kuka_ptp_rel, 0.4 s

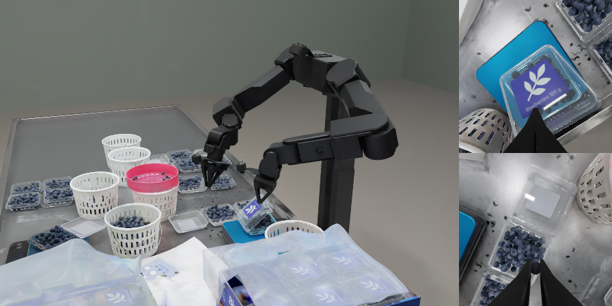R joints -59 -3 81 -71 -57 -45 71, 495 109 138, 29 13 -95, 44 -90 1, 10. L joints 50 -67 -72 103 70 -2 -61, 388 325 152, 20 -14 -97, -62 -78 -1, 0. Camera 997 1681 858, -33 -88 -34, -94 35 0

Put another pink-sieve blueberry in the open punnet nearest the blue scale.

R: PTP_REL {A1 2.93, A2 -3.28, A3 2.29, A4 2.60, A5 -0.35, A6 -2.51, A7 -2.64}
R: GRIP(11.2)
L: PTP_REL {A1 -4.78, A2 -1.26, A3 0.28, A4 1.47, A5 -2.09, A6 1.06, A7 3.39}
